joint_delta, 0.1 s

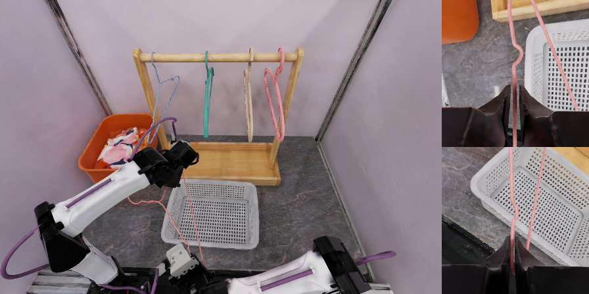R joints 105 90 71 -49 68 49, 53 35 201, 84 41 -35, 51 -82 26, 4. L joints -44 91 92 -69 -36 -27, 294 146 234, 62 22 -75, -6 -95 -32, 10. Camera -116 -66 849, 68 4 -73, 4 -100 -2

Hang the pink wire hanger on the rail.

R498495495508491498496 L499499498503502505541
